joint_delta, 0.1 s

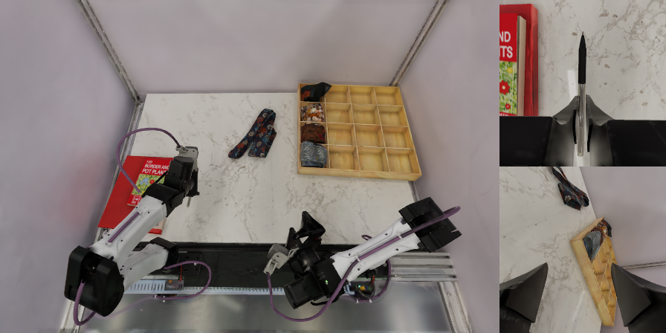R joints 114 73 35 -50 82 25, 90 -104 155, 90 42 -14, 31 -36 88, 83. L joints -21 57 33 -24 -14 -10, 251 244 95, 68 -1 -74, -7 -100 -5, 8. Camera -165 13 955, 49 3 -87, 1 -100 -3

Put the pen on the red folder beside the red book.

R500500500500500500501 L647473501498628645492
